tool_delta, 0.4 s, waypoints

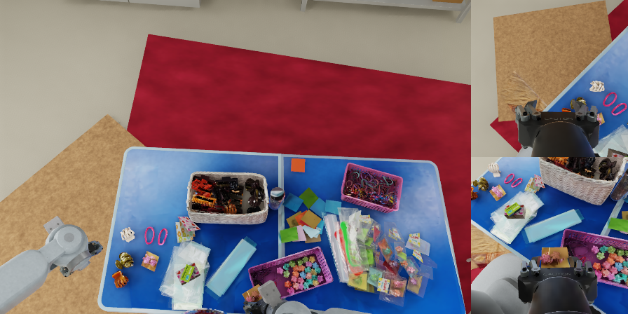R 89 1324 176, -24 91 33, 86 4 50, 65. L -423 1267 266, -16 98 7, 74 7 67, 80. Camera 1434, 2 90 44, 100 -2 0

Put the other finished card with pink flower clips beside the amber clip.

R574384548515503470488 L500500500500500500501
